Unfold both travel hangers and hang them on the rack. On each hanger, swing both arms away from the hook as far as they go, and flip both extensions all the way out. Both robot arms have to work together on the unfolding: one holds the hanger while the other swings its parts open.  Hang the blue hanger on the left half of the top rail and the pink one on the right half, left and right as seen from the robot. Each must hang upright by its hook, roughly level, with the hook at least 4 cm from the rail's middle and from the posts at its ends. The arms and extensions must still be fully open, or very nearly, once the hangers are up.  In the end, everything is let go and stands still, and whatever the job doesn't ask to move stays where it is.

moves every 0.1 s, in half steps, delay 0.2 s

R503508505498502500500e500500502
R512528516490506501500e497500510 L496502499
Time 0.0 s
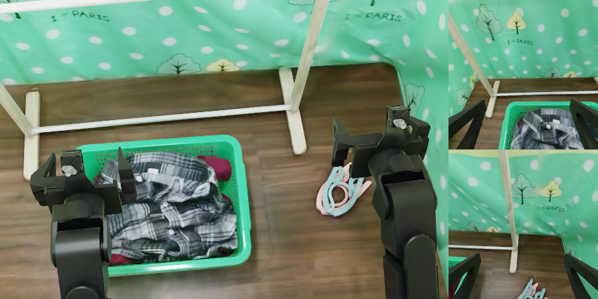C567 R559702353486535592599502515099e585728246 L448702336487534593599504512099e449728225

R524562532479512503500e493500519
R536598548467520503500e488498531
R545620553459524504500e484498540
R545638549455526506500e479496546
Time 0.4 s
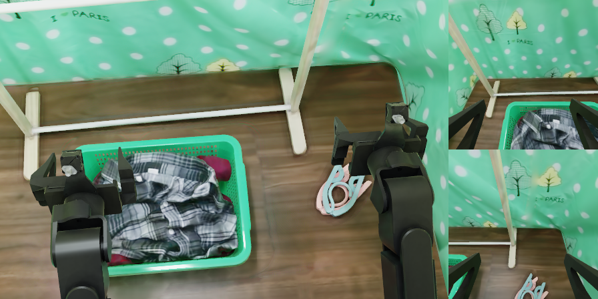C567 R563713357492547588600505507099e584728249 L448702336487534593599504512099e449728225

R543654537449528507500e477496545
R537662522444530508500e477494549
R531656509444528508500e477492549
R521646495446526508500e477490547
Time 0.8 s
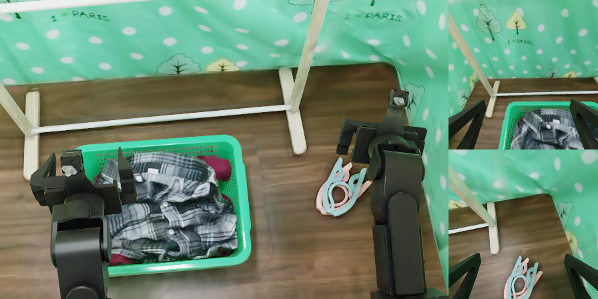C567 R573742364506574567598507484099e582727257 L448702336487534593599504512099e449728225

R515632482450524507500e478490543
R506612475455520506500e478490539
R498590473463518507500e481490534
R493564481473512506500e486492528
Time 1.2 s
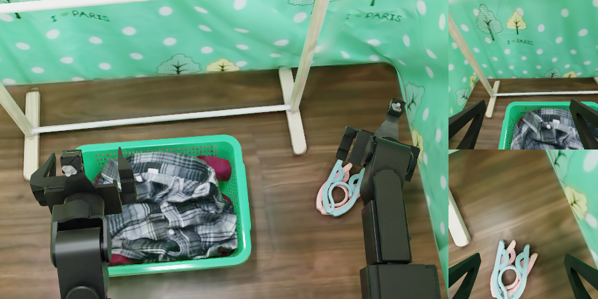C567 R578768361512592537594502465099e579726265 L448702336487534593599504512099e449728225

R492536489483506504500e489494519
R492514497492502503500e493498509
R493500503
R495494505
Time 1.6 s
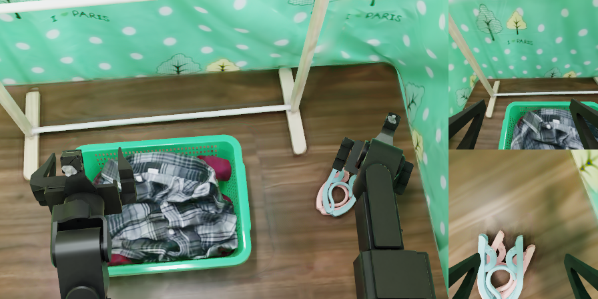C567 R577777357511597523591499459099e577725269 L448702336487534593599504512099e449728225

R495494505
R495494505
R495494505
R497498504
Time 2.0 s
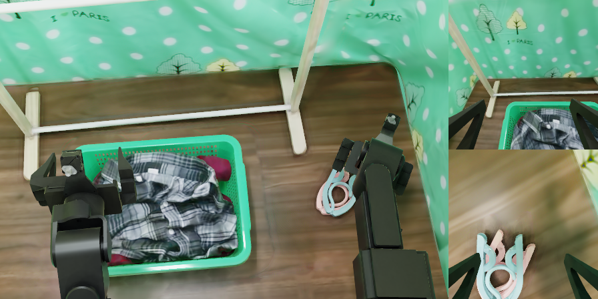C567 R577777357511597523591499459099e577725269 L448702336487534593599504512099e449728225

hold
hold
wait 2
R493508495500502500460
R487512490500504500460
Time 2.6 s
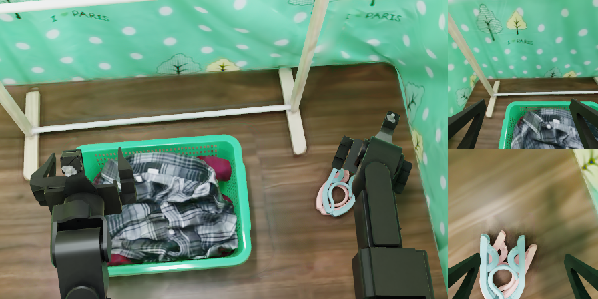C567 R577776358511597523591500459099e576725269 L448702336487534593599504512099e449728225

R482516485500502500460
R486518484500502500472
R492518483498502500488
R493520479
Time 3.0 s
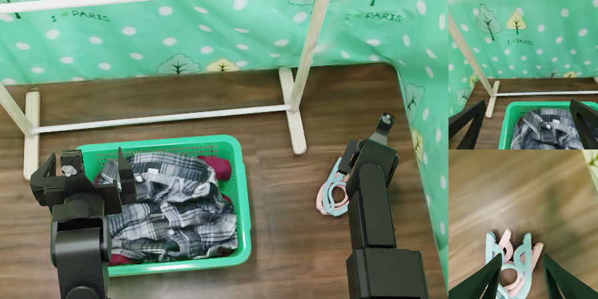C567 R574777358511596525590501457039e574725269 L448702336487534593599504512099e449728225

R495520479498502500500
R493520481e507502491
R496516483e513502494
R498512488
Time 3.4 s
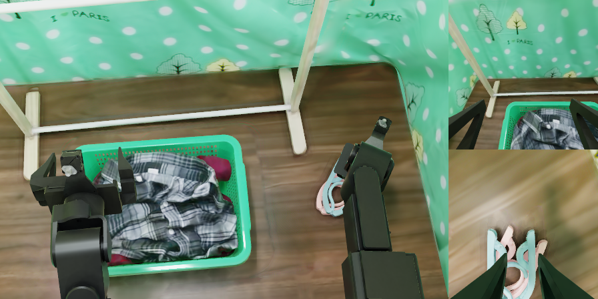C567 R572779356511596525589501455036e573725268 L448702336487534593599504512099e449728225

R511508492
R511508492
R511508492
R509508491
